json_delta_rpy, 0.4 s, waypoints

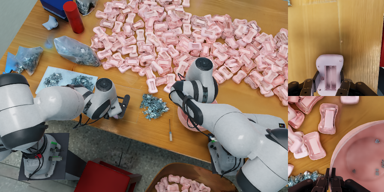R 229 -260 116, 3 5 -100, -74 -67 -5, 7. L 187 122 17, 0 1 -100, -95 31 0, 42. Camera -264 -29 1292, 39 -2 -92, -2 -100 1

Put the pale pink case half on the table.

{"right": {"position": {"x": 12.4, "y": 6.0, "z": -8.6}, "rotation": {"roll": 0.6, "pitch": -2.1, "yaw": 0.7}, "grip": 0.00}, "left": {"position": {"x": -0.1, "y": 0.4, "z": -0.2}, "grip": 0.36}}
